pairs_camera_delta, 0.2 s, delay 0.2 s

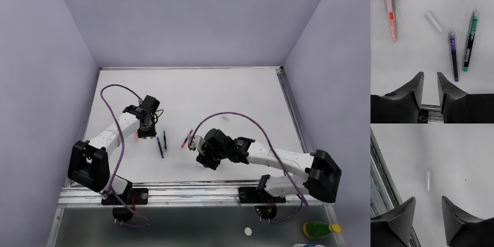R 91 167 908, -55 29 79, 26 -83 49, 41. L -176 58 955, -9 20 98, 99 -8 11, 22. Camera 951, 0 -49 -87

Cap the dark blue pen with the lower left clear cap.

R: position x=+0 y=+0 z=+0 grip=+1 | L: position x=+33 y=+19 z=-6 rotation rx=+12.2 ry=-4.5 rz=-7.0 grip=+1
